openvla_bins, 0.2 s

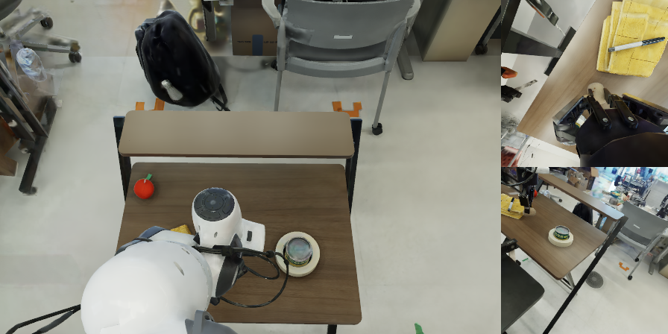R -58 230 982, 0 49 87, -62 -68 39, 31. Camera 1034, -1 -51 -86

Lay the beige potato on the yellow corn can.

128 128 127 128 129 129 1
